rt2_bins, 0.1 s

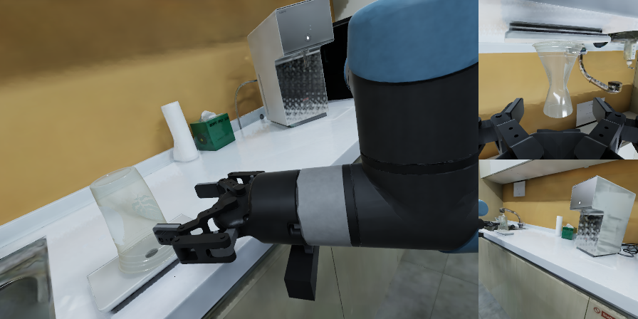R 467 370 101, 91 42 0, -42 91 0, 85. Camera 199 468 239, 75 -58 -33, -66 -70 -27

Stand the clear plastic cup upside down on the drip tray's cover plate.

1 128 128 128 128 128 128 0
